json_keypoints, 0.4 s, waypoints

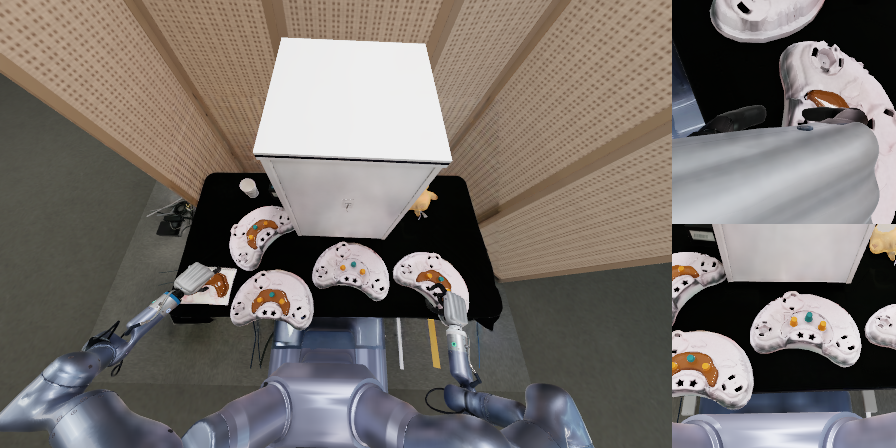R 256 -400 87, 39 50 -78, 89 -42 17, 35, tips 5 99 113, -7 130 139, -14 88 86, -30 82 72, -47 87 67. L 313 467 59, -3 2 -100, 91 -41 -4, 61, tips -14 98 126, -7 146 141, 8 84 88, 24 83 75, 41 91 65. Camera 222 -24 901, 37 -1 -93, 0 -100 2
{"right": {"points": [210.0, -459.5, 180.4, 232.0, -388.4, 82.3, 280.6, -411.3, 91.8], "thumb": [5.2, 99.2, 112.6], "index": [-6.7, 129.6, 139.1], "middle": [-13.7, 88.2, 85.7], "ring": [-29.5, 82.0, 72.5], "little": [-47.0, 87.3, 66.5]}, "left": {"points": [316.7, 464.4, 178.5, 350.1, 450.5, 57.2, 276.4, 483.5, 60.0], "thumb": [-13.5, 97.7, 126.3], "index": [-6.7, 145.7, 141.2], "middle": [8.3, 84.1, 88.4], "ring": [23.8, 83.5, 74.8], "little": [40.9, 91.0, 65.1]}}

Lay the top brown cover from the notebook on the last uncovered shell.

{"right": {"points": [210.0, -459.4, 180.3, 230.3, -387.5, 82.0, 282.4, -412.1, 92.1], "thumb": [5.3, 99.5, 112.0], "index": [-6.7, 128.9, 139.0], "little": [-47.0, 87.3, 66.6]}, "left": {"points": [316.0, 463.6, 162.0, 352.3, 448.1, 40.6, 272.8, 483.5, 43.6], "thumb": [-13.5, 98.0, 125.9], "index": [-6.6, 145.4, 141.2]}}
